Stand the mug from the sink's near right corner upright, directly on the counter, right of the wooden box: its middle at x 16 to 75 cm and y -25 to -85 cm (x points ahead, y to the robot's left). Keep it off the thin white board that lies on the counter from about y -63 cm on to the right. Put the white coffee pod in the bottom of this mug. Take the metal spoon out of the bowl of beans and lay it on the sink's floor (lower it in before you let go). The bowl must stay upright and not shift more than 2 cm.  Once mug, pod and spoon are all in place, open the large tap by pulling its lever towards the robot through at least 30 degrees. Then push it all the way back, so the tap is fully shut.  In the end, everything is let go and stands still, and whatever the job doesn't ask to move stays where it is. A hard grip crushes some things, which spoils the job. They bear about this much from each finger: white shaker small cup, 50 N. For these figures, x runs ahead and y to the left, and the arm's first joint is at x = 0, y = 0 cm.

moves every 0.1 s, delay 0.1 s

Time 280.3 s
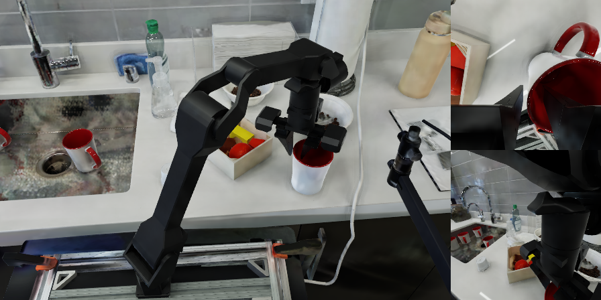C546 R542659401504600498588495453024

R496469500502501497505
R490463500502501497505
R471474500502502499509
R456488499501504502506
R441501498500506504510
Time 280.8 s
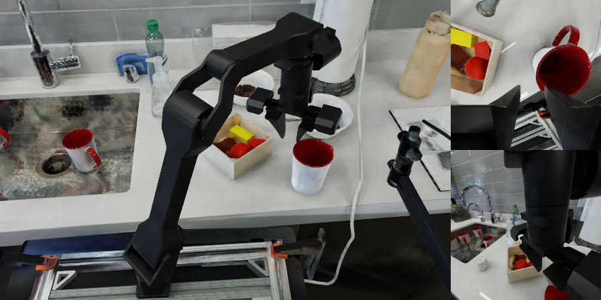C546 R531646401506600500587495451035

R435504498500507503506
R431505498501507503510
R432505498501506503506
R433509498501506503511
R434513498500506503506
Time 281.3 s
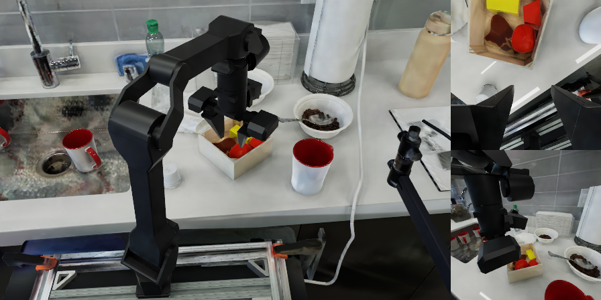C546 R501648400501600500582499443049

R441520498500505502500
R448524499
R457528499
R462529499
R474522499
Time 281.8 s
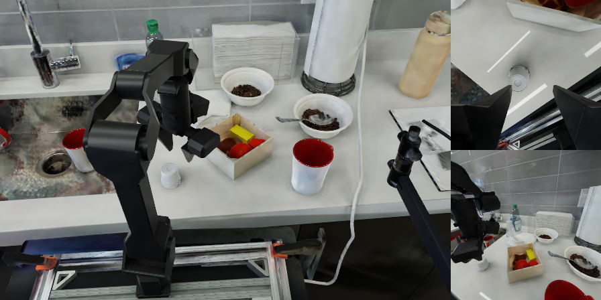C546 R474659399499600500579501439053

R483515499
R493506501
R498502500
hold
hold
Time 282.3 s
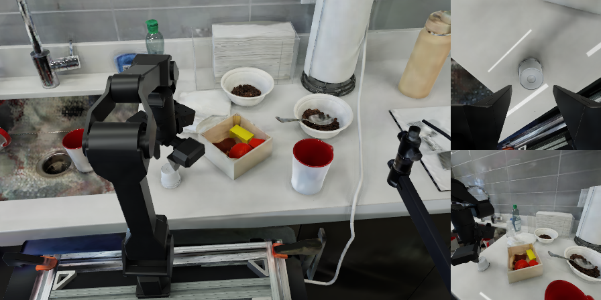C546 R468664399499600500579501439053

R501507502
R502515503
R502518503
R501516502
R501509500500500500495
R500503499499500500495
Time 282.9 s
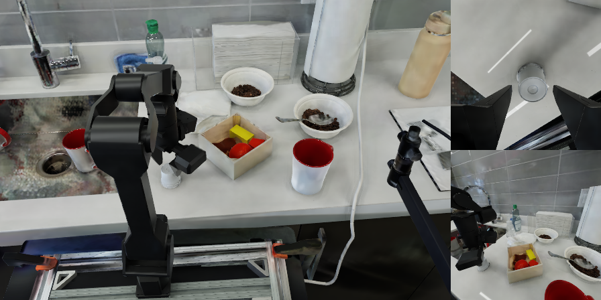C546 R468670400499600500579501438052

R499500500500500500494
R500499501500500500494
R500500500500500500495
R500499501501499500494
R500500500500500500494
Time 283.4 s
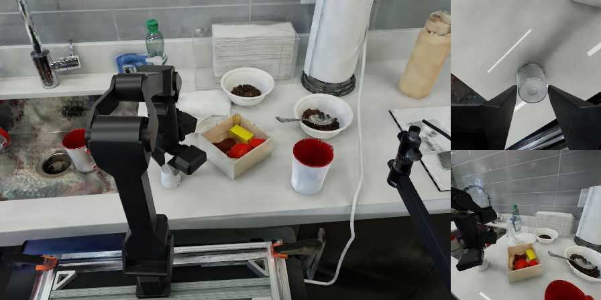C546 R468670399499600500579501438038

R500500500500500500494
R500500500500500500494
R499501500500500500495
R500500500500500500494
R500500500500500500495
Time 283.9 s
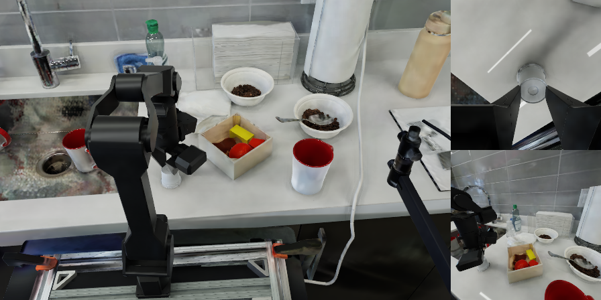C546 R468670400499600500579501439029

R500500500500500500495
R500500500500500500507
hold
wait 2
R500491500
R501483500
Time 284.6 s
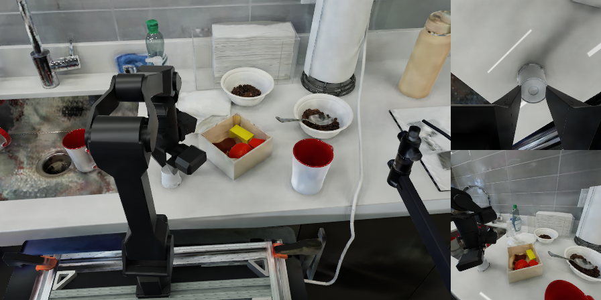C546 R468670400499600500579501439028

R503465498
R505452496
R513449497
R519455494
R538465496501500499500
